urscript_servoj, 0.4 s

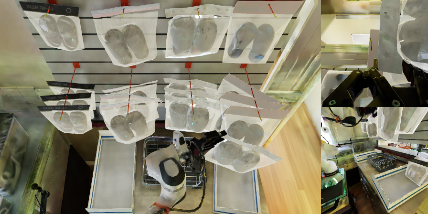R joints -58 -41 33 -130 -78 148 11, 490 -246 623, 41 -91 2, 3 -2 -100, 43. Camera -16 2 1504, 59 2 -80, 3 -100 0
servoj([-1.0187, -0.7103, 0.5724, -2.2650, -1.3670, 2.5857, 0.1857])
rq_move(125)

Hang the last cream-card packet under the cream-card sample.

servoj([-0.6274, -0.7361, 0.4266, -2.3208, -1.4408, 2.4555, 0.1632])
rq_move(246)
